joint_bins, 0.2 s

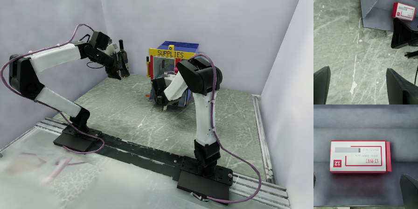R joints 51 105 48 27 46 22, 359 -40 85, 94 2 -34, 2 -100 0, 86. L joints -16 56 57 -40 5 -38, 266 193 239, 72 -29 -63, 10 -85 52, 56. Camera -447 -266 627, 77 29 -58, 35 -94 0

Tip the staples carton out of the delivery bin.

128 128 128 128 128 128 254 128 128 128 128 128 128 166
